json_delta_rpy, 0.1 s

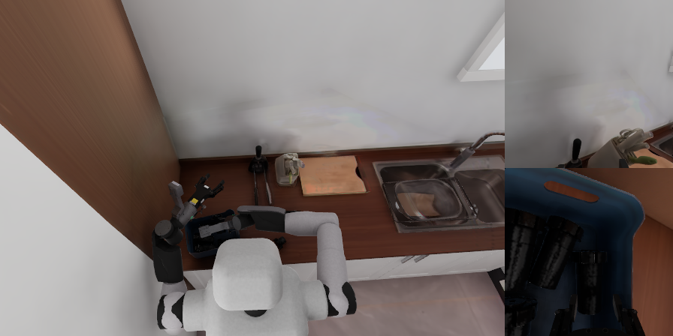R 409 160 70, 32 52 -79, 87 18 47, 46. L 467 129 372, 80 -60 -1, -59 -78 18, 70. Camera -112 15 1281, 57 -4 -82, -7 -100 0

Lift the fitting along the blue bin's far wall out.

{"right": {"position": {"x": -0.3, "y": -0.5, "z": -5.1}, "rotation": {"roll": 0.1, "pitch": 0.2, "yaw": -0.2}, "grip": 0.65}, "left": {"grip": 1.00}}
